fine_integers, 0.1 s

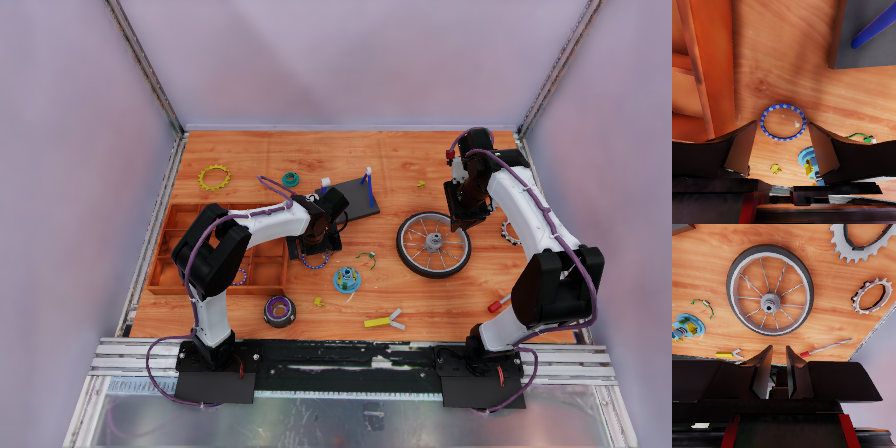R 285 -263 154, 22 4 -97, 15 -99 -1, 22. L 274 92 17, 31 10 -95, 25 -97 -2, 85. Camera -181 8 936, 51 3 -86, 2 -100 -2
28510,-26305,15415,-30877,-2242,-3552,2242,27369,9185,1730,-30111,-3812,-4992,8474

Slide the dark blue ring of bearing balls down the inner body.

28515,-26304,15376,-30877,-2242,-3553,2270,27399,9157,1723,-30111,-3812,-4992,8083
